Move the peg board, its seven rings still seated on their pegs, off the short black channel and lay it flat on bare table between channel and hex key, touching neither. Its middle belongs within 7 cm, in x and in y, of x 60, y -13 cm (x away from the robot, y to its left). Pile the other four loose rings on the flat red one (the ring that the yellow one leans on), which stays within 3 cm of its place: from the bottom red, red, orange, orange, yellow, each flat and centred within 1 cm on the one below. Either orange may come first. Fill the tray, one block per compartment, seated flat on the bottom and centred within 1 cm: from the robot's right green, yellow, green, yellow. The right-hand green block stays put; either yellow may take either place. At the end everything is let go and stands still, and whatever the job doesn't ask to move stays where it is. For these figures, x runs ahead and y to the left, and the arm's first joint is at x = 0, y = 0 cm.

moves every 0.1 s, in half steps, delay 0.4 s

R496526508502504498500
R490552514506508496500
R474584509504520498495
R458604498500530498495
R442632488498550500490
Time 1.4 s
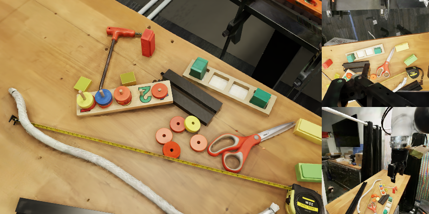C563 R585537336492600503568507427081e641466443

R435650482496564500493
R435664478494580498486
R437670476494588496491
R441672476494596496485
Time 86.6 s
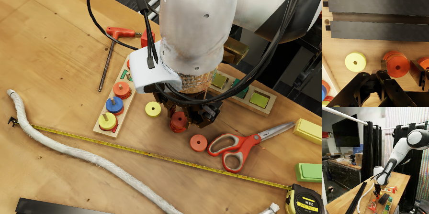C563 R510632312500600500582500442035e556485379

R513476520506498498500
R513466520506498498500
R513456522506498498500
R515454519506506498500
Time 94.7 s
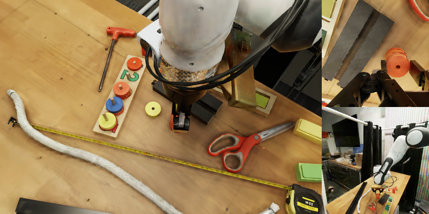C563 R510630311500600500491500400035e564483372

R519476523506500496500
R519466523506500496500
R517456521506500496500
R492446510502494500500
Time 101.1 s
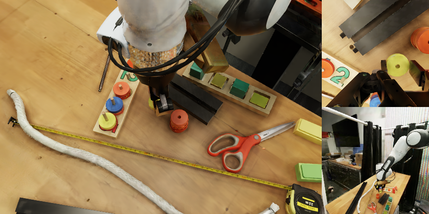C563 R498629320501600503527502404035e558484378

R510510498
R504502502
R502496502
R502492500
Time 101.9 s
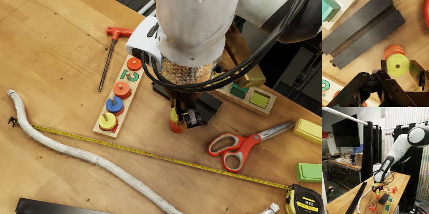C563 R509626311500600501526501404035e564481375

R504506502
R502504500
hold
hold
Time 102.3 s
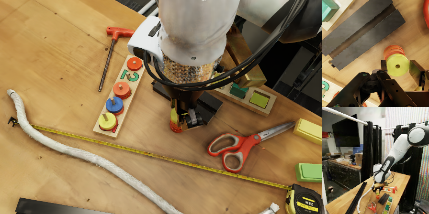C563 R509627311500600500526500403035e564481375

hold
hold
hold
hold
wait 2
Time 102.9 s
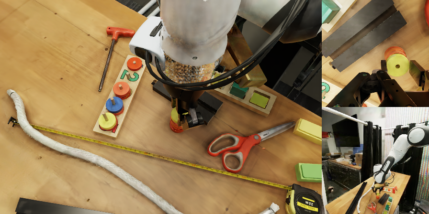C563 R510627312500600500526500403035e564481375

R498500498500500498514
R498498498500500498514
R498496498500500498514
R498494498500500500508
R508476510504498498500
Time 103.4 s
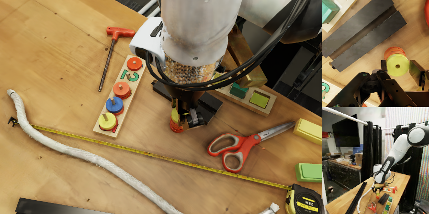C563 R510627312500600500526500403035e564481375

R517458523506498496500
R519416525506498496500
R523378527506498496500
R535340535504498496500
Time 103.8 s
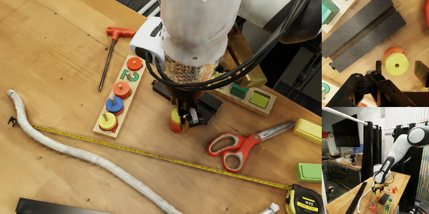C563 R510627312500600500525500403049e564481375

R546320546504496496500
R556338554502494496500
R558364562502494496500
R538408545500494498500
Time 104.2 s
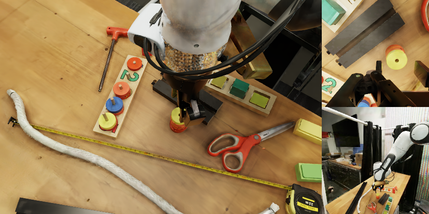C563 R510621313500600501524501403049e567478377

R519442525496494500500
R510470512498494500500
R506486510500494498500
R506494508500494498500
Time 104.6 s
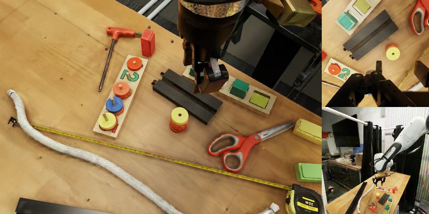C563 R515597316500600501523501403049e580465387

R506494508500494498500
R506494508500494498500
R504492508500494498500
R504492508
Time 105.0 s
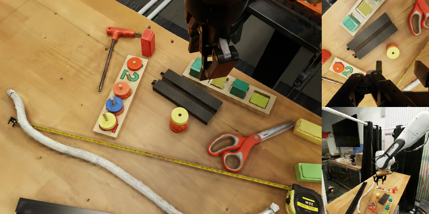C563 R516592317500600500523500403049e584462390

R504492508
R504492506
R506494504
R504496502
hold
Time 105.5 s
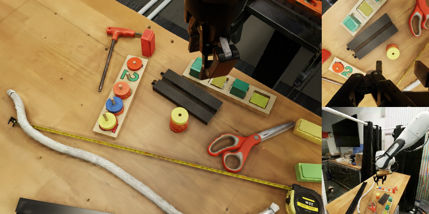C563 R516592318500600500525500403049e584462390

hold
hold
hold
hold
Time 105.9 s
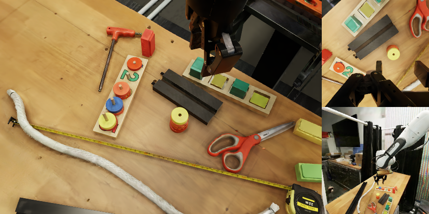C563 R517591319500600500526500403049e584462391

hold
hold
hold
hold
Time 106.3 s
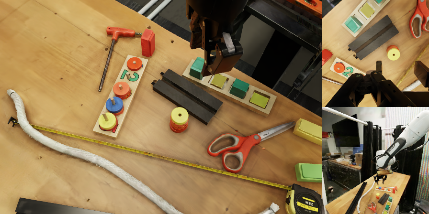C563 R517591319500600500526500403049e585462391

hold
hold
hold
hold
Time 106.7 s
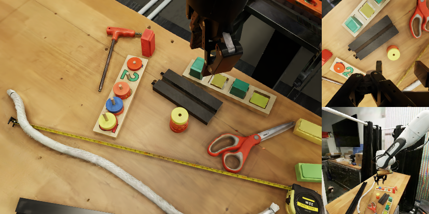C563 R517591319500600500526500403049e585462391

hold
hold
hold
hold
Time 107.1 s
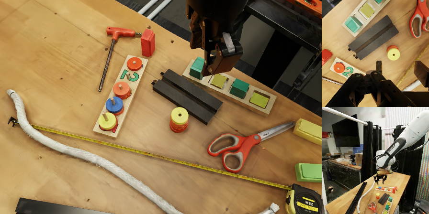C563 R517591319500600500526500403049e585462391

done
